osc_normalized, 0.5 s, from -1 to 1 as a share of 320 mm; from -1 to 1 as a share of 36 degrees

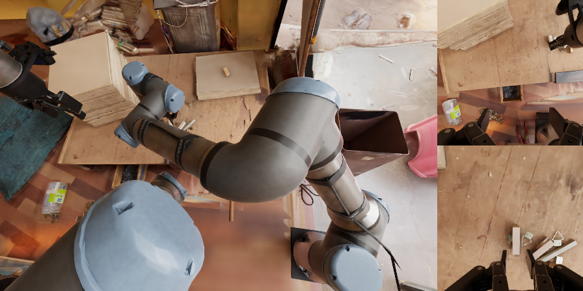R 446 329 57, 0 0 -100, 42 -91 0, 33. L 297 502 331, -1 0 -100, 2 -100 0, 88. Camera 81 -4 767, 36 11 -93, 13 -99 -7

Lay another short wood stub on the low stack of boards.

[0.016, 0.008, -0.089, 0.000, 0.000, 0.010, 0.37, 0.000, 0.000, 0.000, 0.000, 0.000, 0.000, -1.00]
